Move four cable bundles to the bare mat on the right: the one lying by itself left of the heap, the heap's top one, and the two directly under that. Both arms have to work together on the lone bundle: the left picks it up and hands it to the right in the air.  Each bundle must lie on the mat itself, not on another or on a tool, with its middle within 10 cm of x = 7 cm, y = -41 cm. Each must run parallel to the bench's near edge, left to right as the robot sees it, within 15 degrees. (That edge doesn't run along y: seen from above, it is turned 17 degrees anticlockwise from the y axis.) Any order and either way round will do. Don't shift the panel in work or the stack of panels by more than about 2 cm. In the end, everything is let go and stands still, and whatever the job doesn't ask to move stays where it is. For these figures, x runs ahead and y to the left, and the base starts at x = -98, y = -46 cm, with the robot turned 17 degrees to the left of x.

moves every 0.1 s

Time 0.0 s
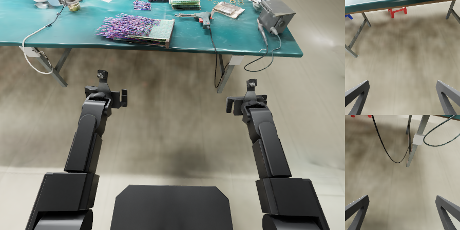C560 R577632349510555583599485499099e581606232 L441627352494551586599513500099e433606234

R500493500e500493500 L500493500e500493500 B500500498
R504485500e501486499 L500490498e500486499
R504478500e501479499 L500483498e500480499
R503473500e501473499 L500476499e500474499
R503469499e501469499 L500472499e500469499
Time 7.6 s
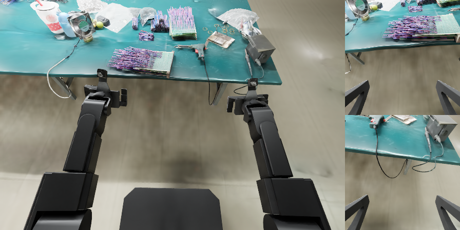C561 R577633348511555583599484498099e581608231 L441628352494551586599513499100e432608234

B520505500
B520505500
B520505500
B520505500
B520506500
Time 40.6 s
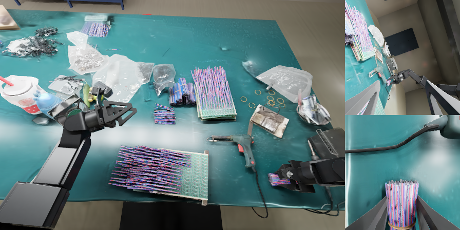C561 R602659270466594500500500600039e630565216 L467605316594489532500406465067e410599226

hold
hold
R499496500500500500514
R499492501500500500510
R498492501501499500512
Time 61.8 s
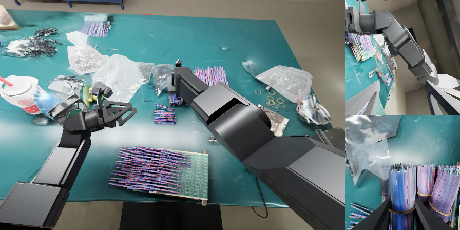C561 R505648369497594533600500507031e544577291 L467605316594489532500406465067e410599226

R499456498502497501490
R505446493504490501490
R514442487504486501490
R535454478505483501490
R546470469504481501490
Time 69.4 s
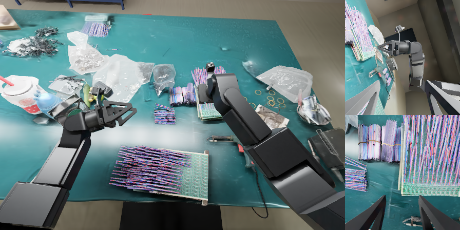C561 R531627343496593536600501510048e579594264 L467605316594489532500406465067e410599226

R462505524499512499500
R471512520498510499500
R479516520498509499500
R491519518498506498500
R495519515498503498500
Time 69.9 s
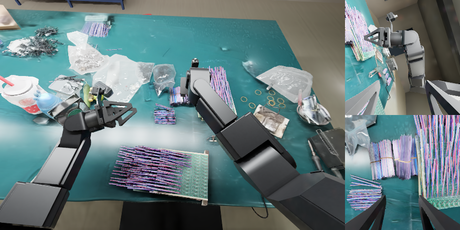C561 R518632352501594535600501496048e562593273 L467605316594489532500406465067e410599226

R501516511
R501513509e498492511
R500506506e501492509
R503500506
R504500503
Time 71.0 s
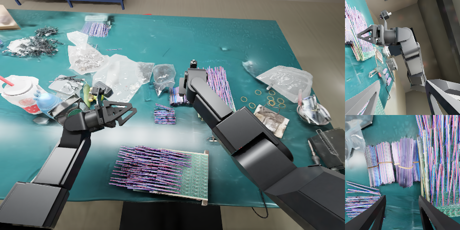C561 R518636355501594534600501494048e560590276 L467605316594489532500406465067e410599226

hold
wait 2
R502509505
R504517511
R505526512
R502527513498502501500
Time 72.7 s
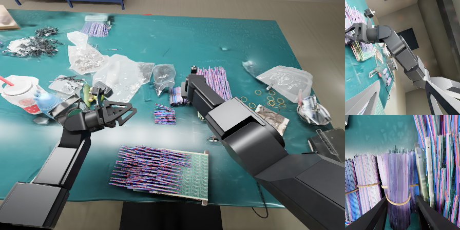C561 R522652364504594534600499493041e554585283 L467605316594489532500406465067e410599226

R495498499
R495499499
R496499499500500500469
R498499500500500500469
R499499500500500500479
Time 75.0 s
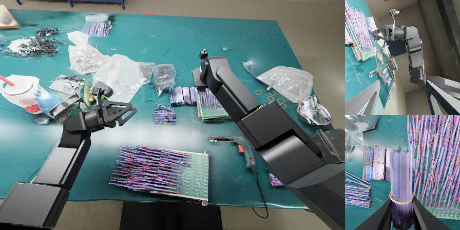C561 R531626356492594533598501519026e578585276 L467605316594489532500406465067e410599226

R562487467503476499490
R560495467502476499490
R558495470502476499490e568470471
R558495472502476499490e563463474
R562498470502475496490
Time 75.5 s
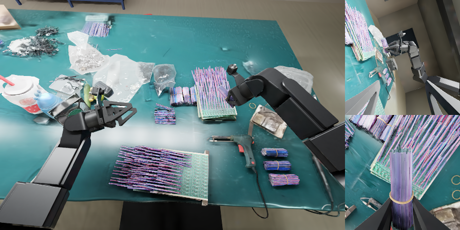C561 R560625340478594527579501562026e611575260 L467605316594489531500406465068e410599226

R557500469501476498490
R557504468499476498490
R561507467498477497490
R565507470498480497490
R566506471498480496490
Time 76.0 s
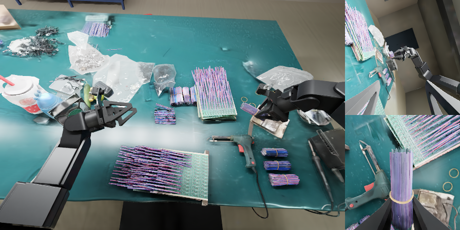C561 R584626323466593515540500592026e628558251 L467605316594489531500406465068e410599226

R562507473498482497490
R559506478500484498490
R550515478499485498490
R542521481499488499490
R527528487500489500490
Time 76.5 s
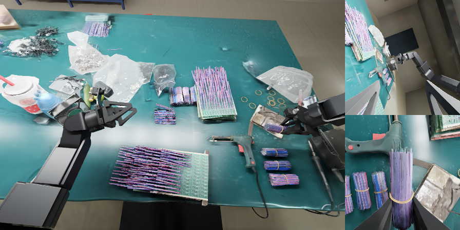C561 R606635311465593504508499600026e632552249 L467605316594489532500406465068e410599226

R521533487499489499490
R513534489498494498490
R508534493498498498490
R500533496
R498531495
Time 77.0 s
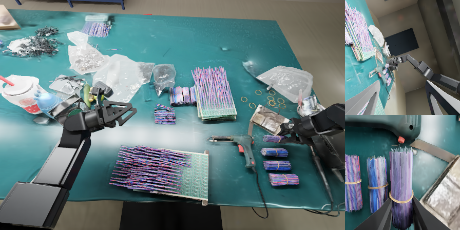C561 R611649308465594501500499600026e629554254 L467605316594489532500406465068e410599226

R501526496
R503523495
R502519495
R500516495
R500509497
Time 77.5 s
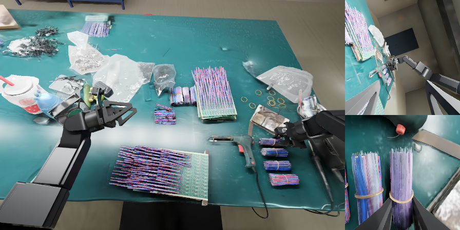C561 R611658308466594501500499600026e626558257 L467605316594489532500406465068e410599226

R501505497
R501503498
R501503498
R500502498
R500503498
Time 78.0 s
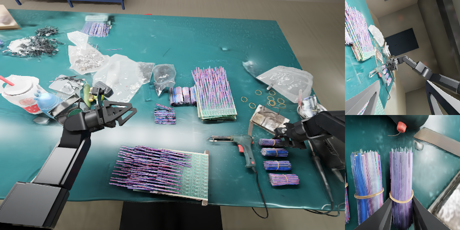C561 R611659307466594501500499600026e625559257 L467605316594489532500406465068e410599226

R499502498
R500502498
R498501498
hold
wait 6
R499500501500500500514
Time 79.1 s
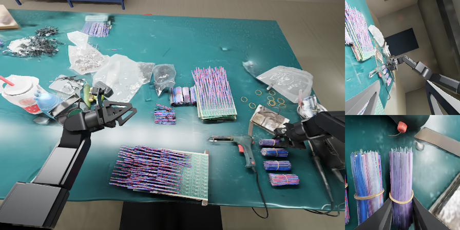C561 R611659307465594501500499600027e625559257 L467605316594489532500406465068e410599226

R499500501500500500513
R499500500500500500510
R503498500
R507496500
R506496501
R504490502
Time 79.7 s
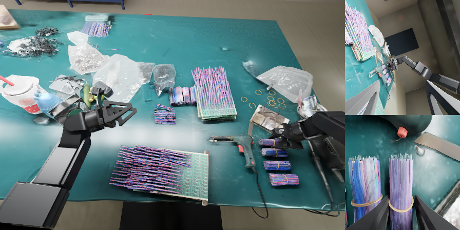C561 R609660307465594500499500600037e625559258 L467605316594489532500406465068e410599226

R504483502
R505473503
R502467504
R499459507
R498454508503499501500
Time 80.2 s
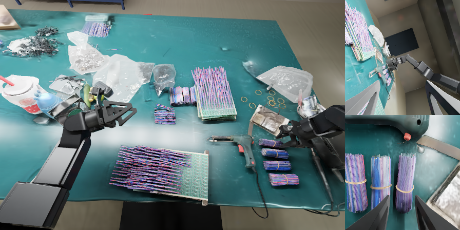C561 R611649305467594497501503600037e629553254 L467605316594489532500406465068e410599226

R498454509503498501500
R499457507503498501500
R497464506503499501500
R498469505
R499476504
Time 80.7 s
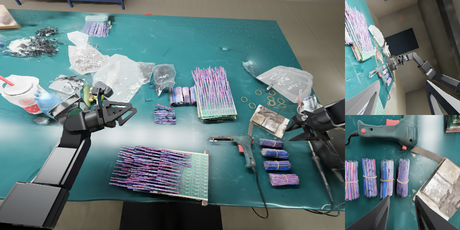C561 R611635306466594498501502600037e634546250 L467605316594489532500406465068e410599226

R499479505
R500486503
R500490504
R500493503
R500493503
R500493503
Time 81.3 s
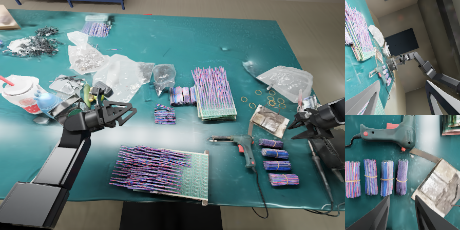C561 R611631307466594499500501600037e635545249 L467605316594489532500406465068e410599226

R500493503
R500494502
R500497501
hold
hold
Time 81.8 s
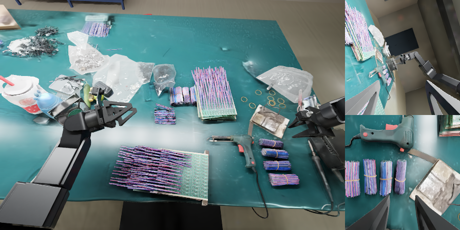C561 R611630308466594500500500600037e635544249 L467605316594489532500406465068e410599226

hold
hold
hold
hold
hold
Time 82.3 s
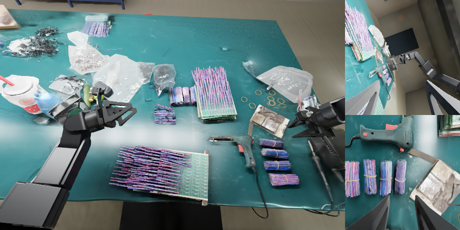C561 R611630308466594500500500600037e635544249 L467605316594489532500406465068e410599226

hold
hold
hold
hold
hold
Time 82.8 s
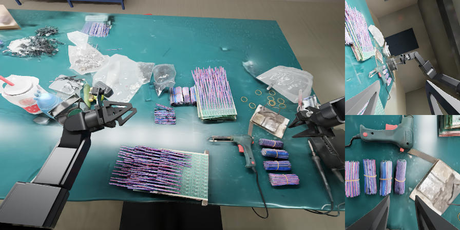C561 R611630308466594500500500600037e635544249 L467605316594489532500406465068e410599226

done
